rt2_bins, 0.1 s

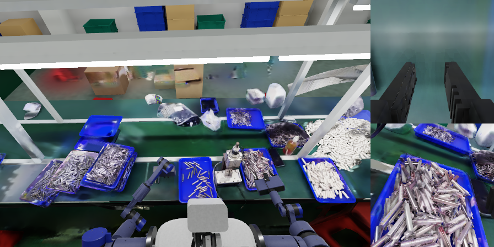R 456 -439 194, 93 -2 -36, 9 -95 28, 82. L 522 220 43, 10 -2 -100, -1 -100 2, 19. Camera -92 42 1310, 67 2 -74, -1 -100 -3

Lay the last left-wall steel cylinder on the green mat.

0 128 128 128 128 128 128 1 129 99 134 129 130 128 191
